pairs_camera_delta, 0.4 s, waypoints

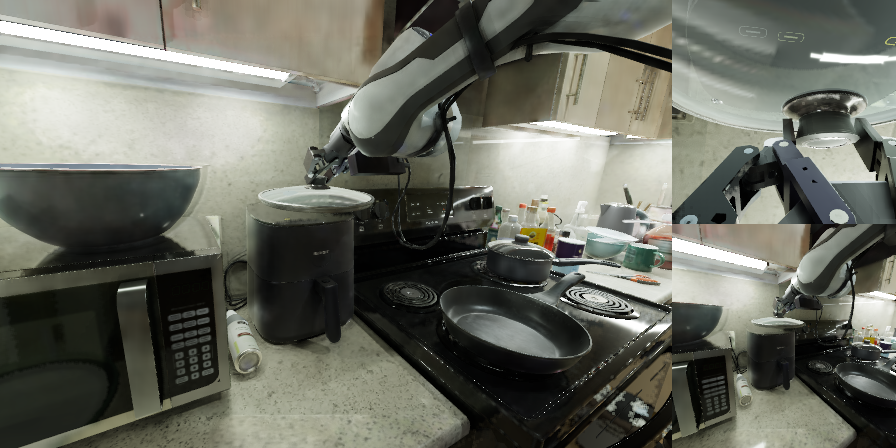R -42 -105 638, -52 46 72, -76 13 -63, 47. Camera 423, 3 -97 -22

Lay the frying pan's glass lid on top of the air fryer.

position x=-45 y=+13 z=+54 rotation rx=-0.1 ry=-0.2 rz=+0.0 grip=-40
